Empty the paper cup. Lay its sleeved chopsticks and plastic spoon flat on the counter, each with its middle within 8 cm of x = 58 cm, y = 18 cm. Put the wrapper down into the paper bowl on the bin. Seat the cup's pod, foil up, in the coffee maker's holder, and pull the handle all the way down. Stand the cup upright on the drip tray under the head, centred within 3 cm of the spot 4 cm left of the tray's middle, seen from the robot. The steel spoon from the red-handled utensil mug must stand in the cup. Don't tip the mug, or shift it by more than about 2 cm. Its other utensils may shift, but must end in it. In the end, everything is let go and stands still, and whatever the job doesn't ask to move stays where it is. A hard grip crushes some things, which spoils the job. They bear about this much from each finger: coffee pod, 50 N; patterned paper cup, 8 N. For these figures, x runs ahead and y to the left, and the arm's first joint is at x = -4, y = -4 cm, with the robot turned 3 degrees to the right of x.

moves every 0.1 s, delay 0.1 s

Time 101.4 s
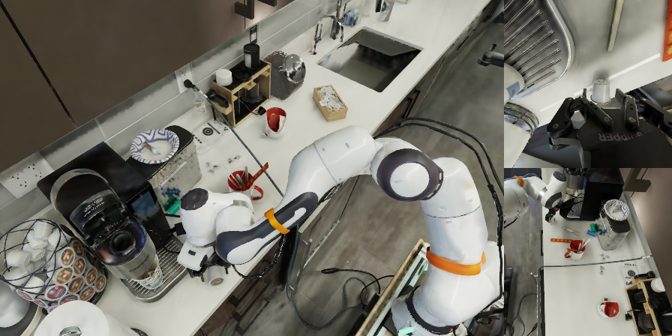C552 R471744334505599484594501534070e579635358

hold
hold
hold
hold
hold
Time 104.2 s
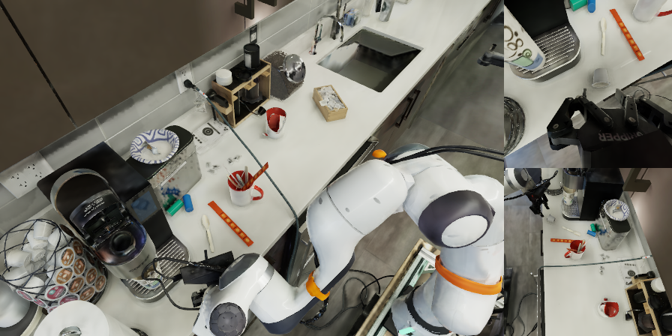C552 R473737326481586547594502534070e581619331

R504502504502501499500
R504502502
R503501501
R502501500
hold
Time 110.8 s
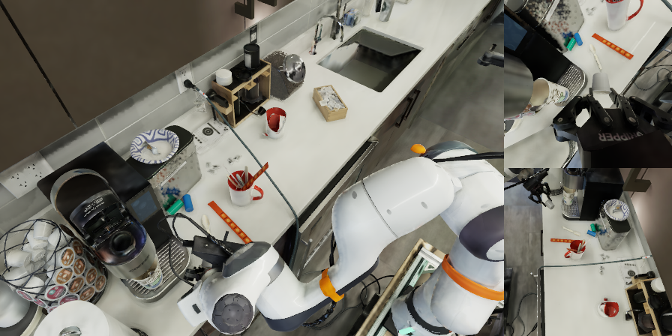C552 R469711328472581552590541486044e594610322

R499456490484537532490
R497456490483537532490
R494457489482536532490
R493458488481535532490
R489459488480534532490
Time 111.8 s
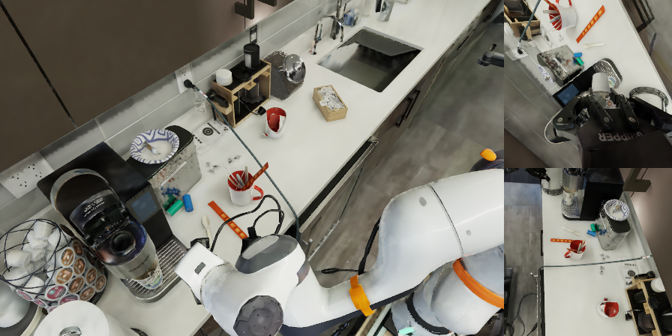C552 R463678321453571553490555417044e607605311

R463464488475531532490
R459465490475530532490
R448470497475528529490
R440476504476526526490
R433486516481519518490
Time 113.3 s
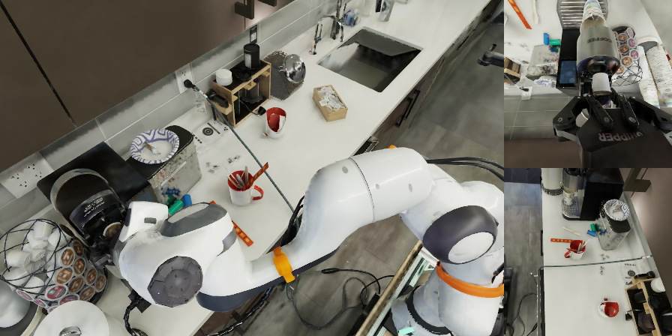C552 R424659329440562551433497426044e579619324

R493510508501500495490
R493510507500499496490
R494507505
R496503503
hold
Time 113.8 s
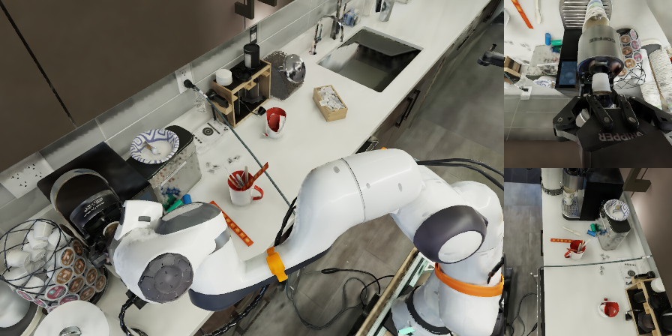C552 R422662331443564551434500425044e576621325

R501498498
R503498497
R503499497
R503499499
R503500500
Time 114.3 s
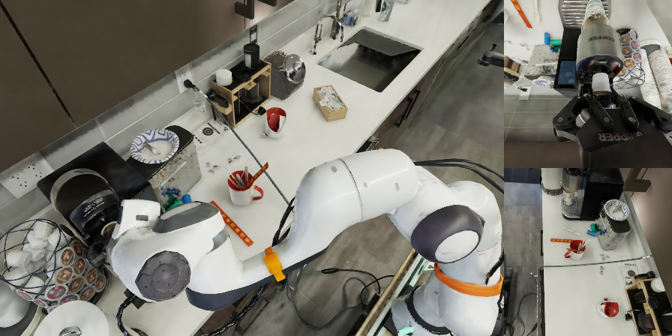C552 R421661331443564551434500425044e576622325

R503500501
R503500501
R503500501
R503500501
R503500501
R503500501
R503500501
R503500500
R502501500
R502501499
hold
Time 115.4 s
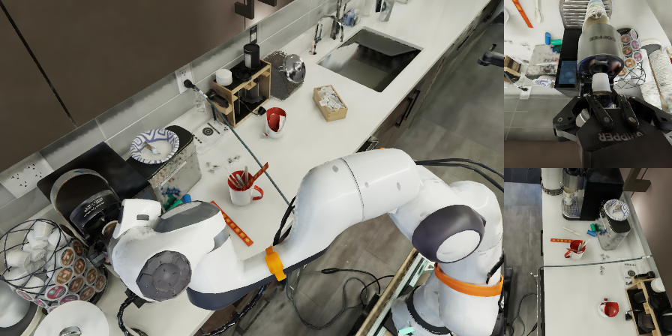C552 R422661331443564551434500425044e576621325

hold
hold
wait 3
R499508501
R498516502
R498521502
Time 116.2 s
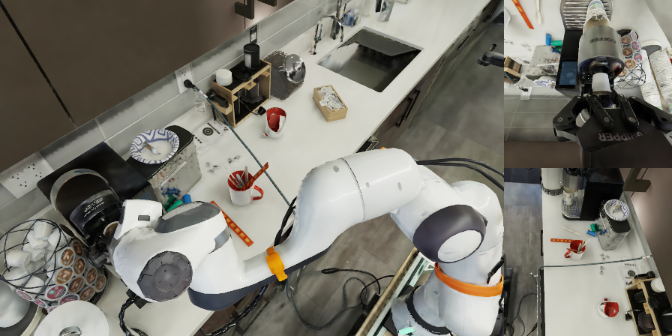C552 R423663331444565551433501425044e576621325

R496523502
R494522502
R493522502
R494527501
R495531501
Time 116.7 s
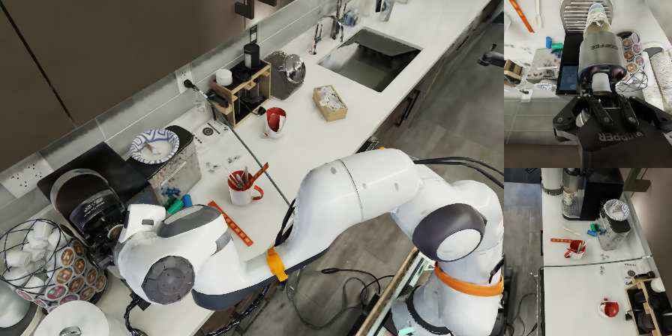C552 R423666331443564551433500426044e576621326

R495531501
R496531501
R496531501
R497531501
R497531501
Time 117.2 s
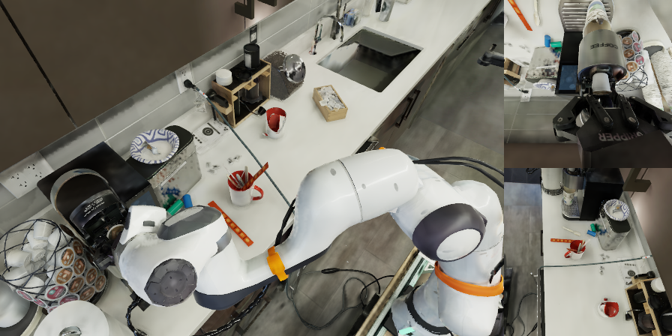C552 R423666331442563552433500426044e576621326

R497531501
R497531501499500498518
R497530500499500498518
R497530500499500498518
R496525500499500499511
R493509500
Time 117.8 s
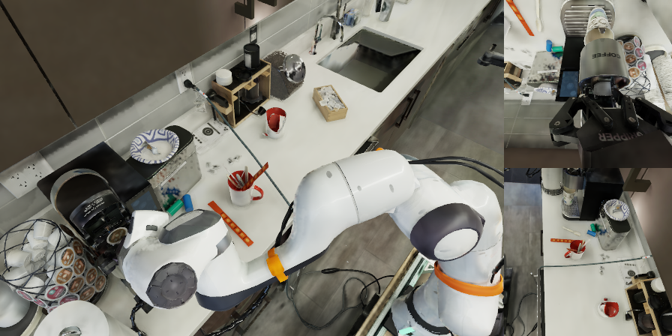C552 R424675332445566551432501426062e576621326

R500500500500500500500
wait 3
R501489498
R502477496
R510465488
R517452480
R522449482501496497500
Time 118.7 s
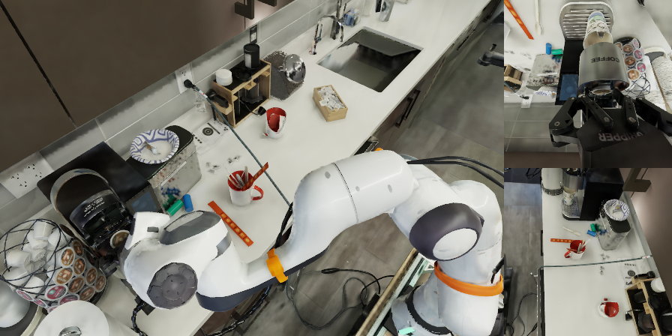C552 R424671330444566550432498427062e577621326

R525452487501492494500
R522465501501487492460
R518476513500483491460
R512483518500480491460
R509486519499478491460
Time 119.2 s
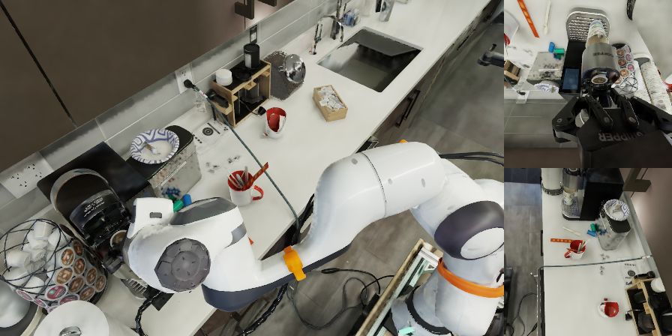C552 R431662329444572541442502418038e584616326

R507486518500477493462
R506485516500475494473
R506484516500474495483
R506484516500474495493
R505483517500473497500
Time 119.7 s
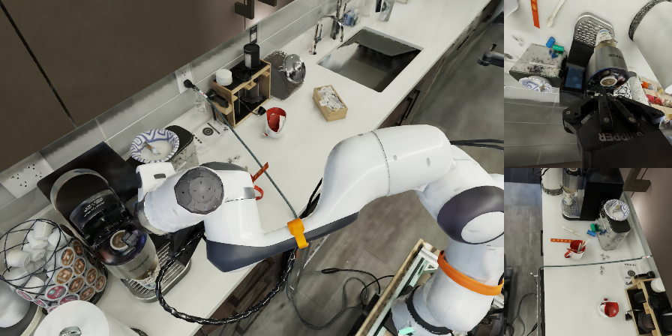C552 R433662338443579522467503406000e589614332

R503483516500473499500
R501483516499472501500e510500516
R499484516499472502500e506504520
R496483518498473506500
R493481518497474510500
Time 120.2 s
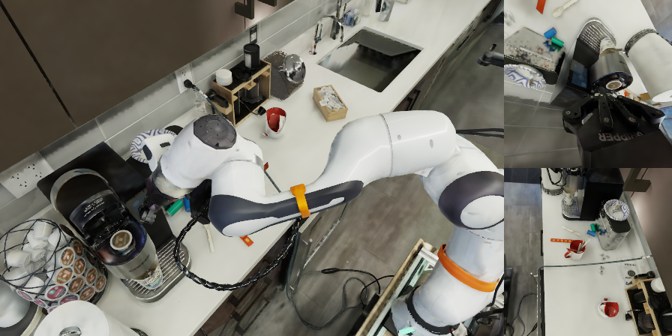C552 R436661346442582503496501400000e593615339

R491480520496474513500
R491480521496474514500
R487478521495477518500
R484475522494480523500
R481472522493482526500
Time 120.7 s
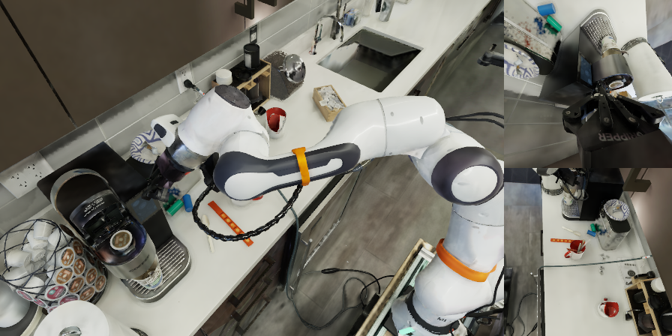C552 R435660354434573482522497403000e595621352

R481472523493484527500
R474468531491486534500
R467464539488487541500
R455464545489492538500
R446466551490498533500e459573531
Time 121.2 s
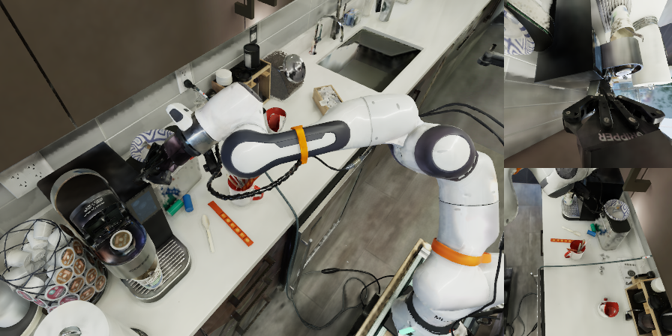C552 R427655362418545464539498408000e594635368

R437468546493502524500e444557504
R432469534496505517500
R434472514499505512500
R438475500501505509500
R445479491502504507500
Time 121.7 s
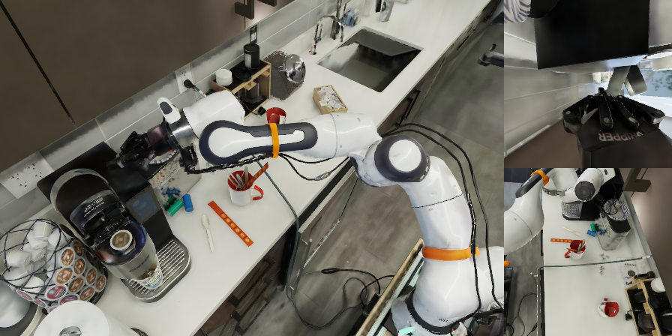C552 R407651367411526463538497408000e579651370

R450483489502504505500
R460487494502504504500
R468489496501503503500
R478491497
R483494491
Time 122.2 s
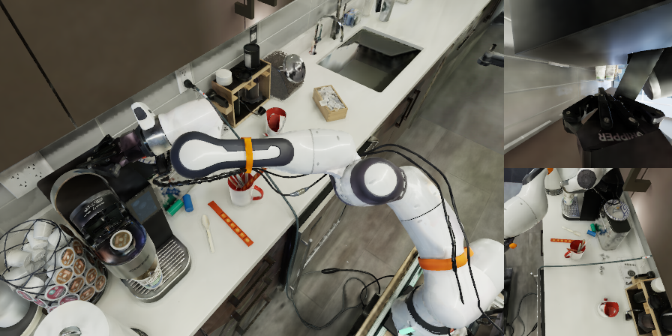C552 R395647364408523467534500406000e566655360

R487499490
R500500500500500500500
hold
R501501501
hold
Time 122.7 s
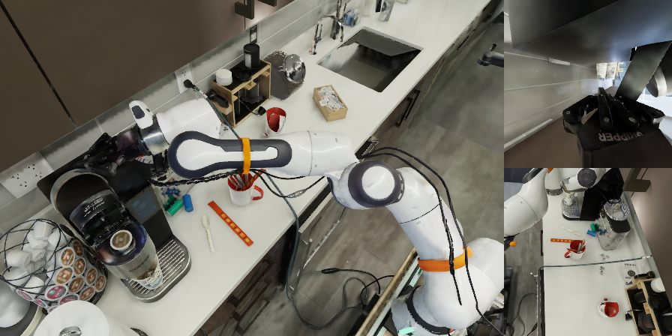C552 R395647364408523467534500406000e566655360

R509497495500498501500
R517494489500497501500
R526490481500494502500
R532486475500492503500
R536484470501491504500
R537484468501490504500
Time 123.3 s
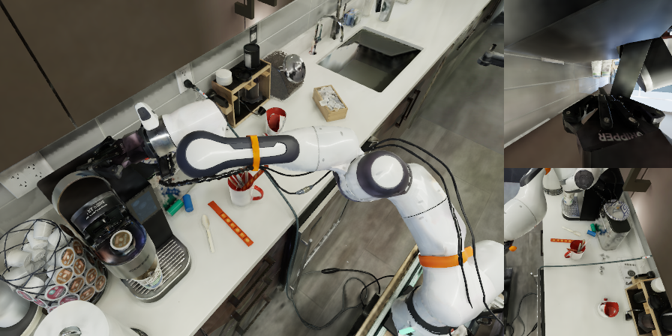C552 R402644358410519461539497408000e572653365

R537488467503491503500
R537491467504492501500
R536495468505493499500
R535498469506494497500
R534502470507495495500
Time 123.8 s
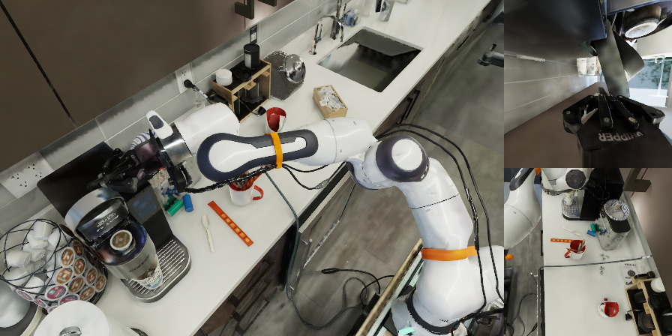C552 R412642345415519451549497413000e581650371

R534504472507496494500
R533508475507497494500
R532511478506497493500
R529512483506498494500
R525512487506499494500
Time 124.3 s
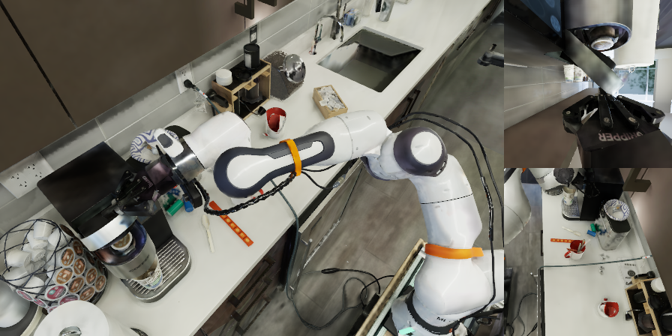C552 R424649330421528445557498418000e589644373

R520510492506500495500
R517507495505500496500
R514505498505501497500
R512504500505501498500
R510504500504501498500
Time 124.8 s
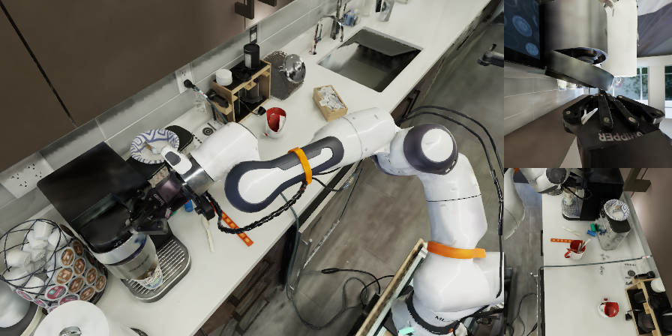C552 R430656324425534443560498420000e593641374

R509503501504501499500
R508504502504502500500
R507504503504503500500e508487495
R506506504504503501500
R504507505504503501500
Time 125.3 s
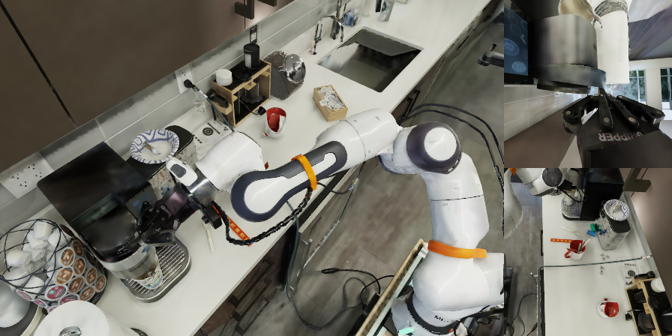C552 R434662320427537442561496421000e595641374

R503509507504503501500
R505514505504502500500
R505514505504501500500
R505514505504500499500
R505514505504499498500
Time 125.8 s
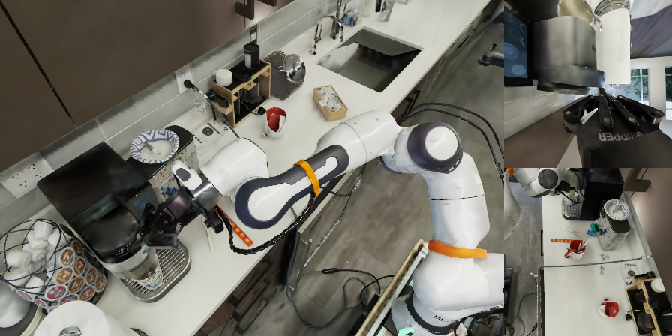C552 R435663319424534444559498419000e596641375

R504514505505499498500
R504514505505499498500
R504514505505499498500
R504514505505499498500
R504514505505499498500
R508503505505499498500
R511493505505499498500
R523485511505499498540
R534477518505499498540
R542473527504501499540
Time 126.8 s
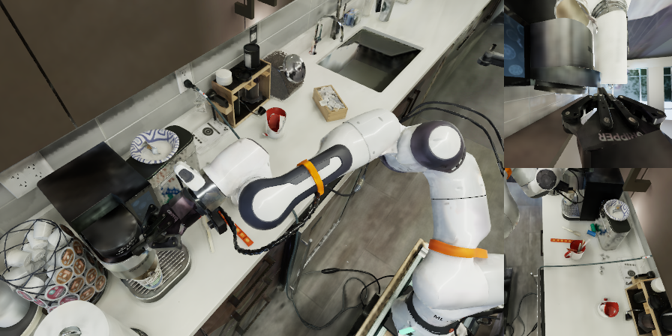C552 R439662319426535443560498420013e600640376

R547471532504501499540
R540476529504502499540
R531480524503502499540
R517484516503501500540
R506485510503501500536
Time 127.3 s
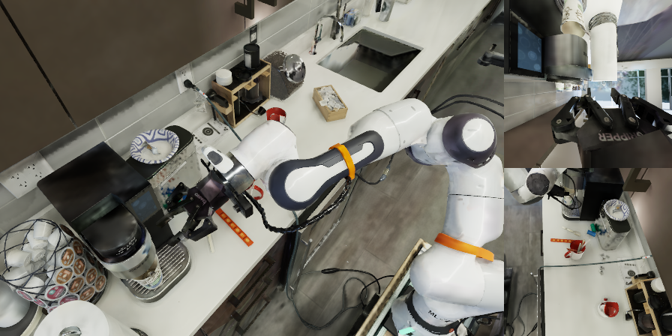C552 R454658327426537444560498420061e614637379

R500484508502501501526
R497483508502501501517
R497482509502501501507
R496481510
R496483511
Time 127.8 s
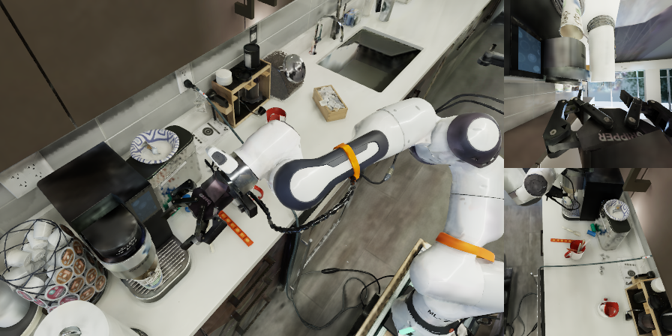C552 R455657326426537443560498420088e616637378

R496488510
R497494507
R498499503
R499501500
R499502500
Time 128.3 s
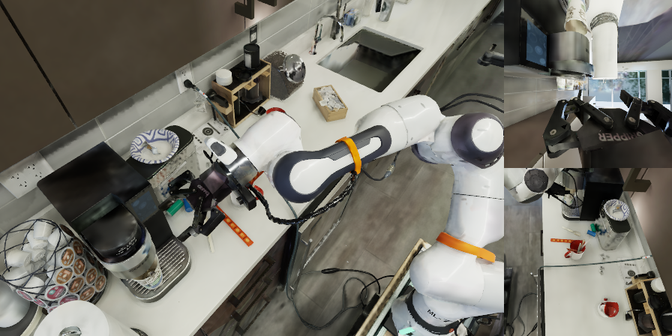C552 R454653328426538445559500420088e617635377

R500502500
R500502500
R500502501
R500502501
R500502501
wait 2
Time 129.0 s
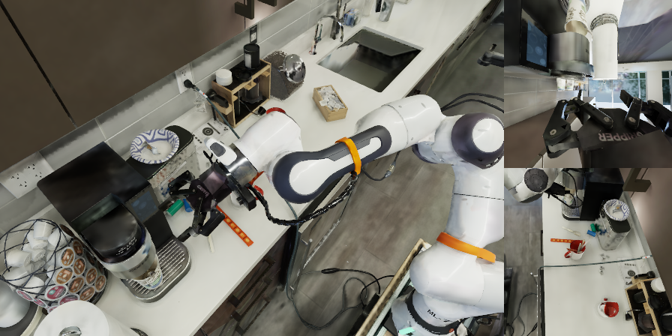C552 R454654329426538445559500419088e616635377

hold
hold
hold
hold
hold
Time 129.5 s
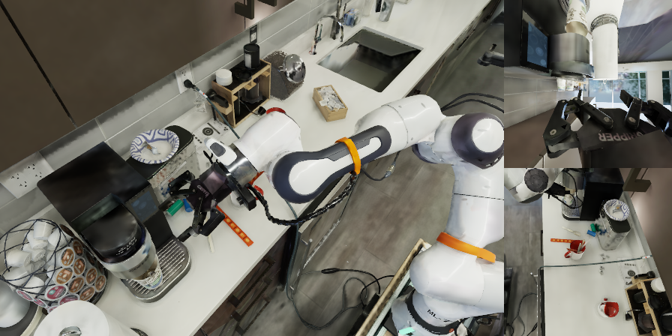C552 R454654329426538445559500419088e616635377

hold
hold
hold
hold
hold
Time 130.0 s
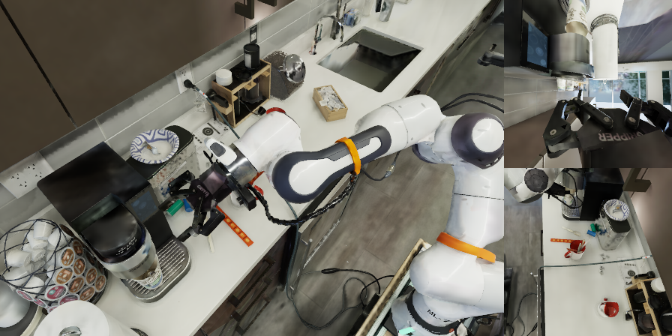C552 R454654329426538445559500419088e616635377

hold
hold
hold
hold
hold
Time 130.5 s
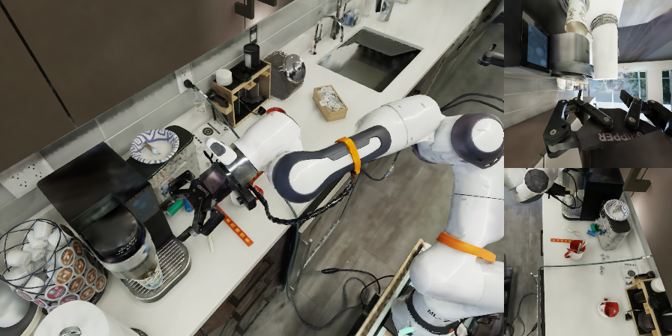C552 R454654329426538445559499419088e617635377

done
